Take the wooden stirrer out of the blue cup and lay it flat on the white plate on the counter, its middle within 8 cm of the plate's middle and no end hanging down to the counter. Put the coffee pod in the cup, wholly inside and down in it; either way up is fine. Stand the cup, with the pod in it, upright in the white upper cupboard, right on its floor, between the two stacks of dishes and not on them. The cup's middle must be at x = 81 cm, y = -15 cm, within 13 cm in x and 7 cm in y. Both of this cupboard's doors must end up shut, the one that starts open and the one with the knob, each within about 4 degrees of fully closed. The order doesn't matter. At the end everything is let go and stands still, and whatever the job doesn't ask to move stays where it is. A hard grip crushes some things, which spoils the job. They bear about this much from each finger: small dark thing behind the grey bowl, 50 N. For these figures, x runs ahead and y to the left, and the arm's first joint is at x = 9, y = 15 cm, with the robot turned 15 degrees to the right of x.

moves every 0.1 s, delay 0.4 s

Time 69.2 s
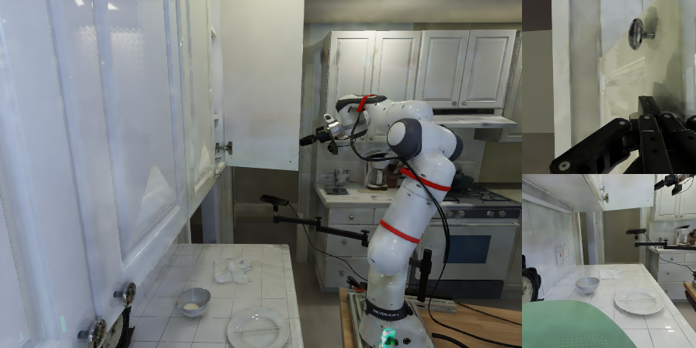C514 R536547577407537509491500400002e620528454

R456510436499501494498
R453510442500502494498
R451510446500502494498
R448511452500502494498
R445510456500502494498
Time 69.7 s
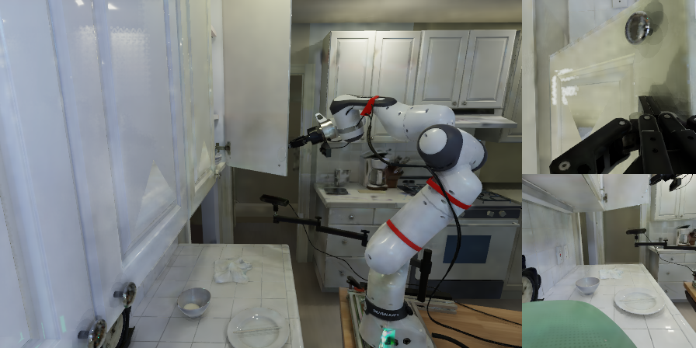C514 R521546551408538505494499400002e630531439

R441508462500502495498
R438507466499502495498
R434507471499502496498
R431506476499502496498
R432503483499502496498
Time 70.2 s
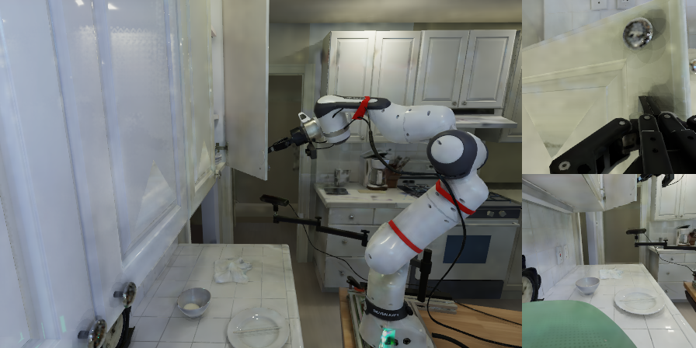C514 R502547533410543504495500400002e630532434

R434500489499502497498
R440499494500502497498
R445498498500501497498
R454498500
R462498502
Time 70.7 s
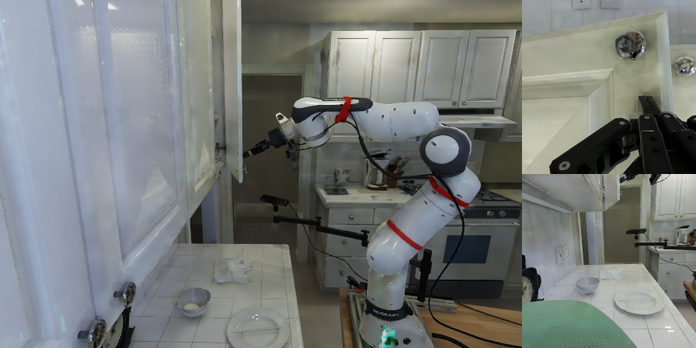C514 R480549521412547504496500400002e622529437

R469498503
R474497503501503499498
R482497502501503499498
R487497501501503499498
R490497501501503499498
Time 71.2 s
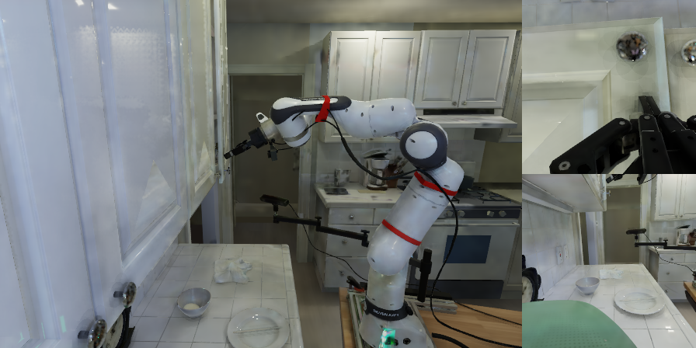C514 R464549518413550502497499400002e611526443

R491497501502503499498
R491497501502503499498
R491497501502503499498
R492497501
R494498500
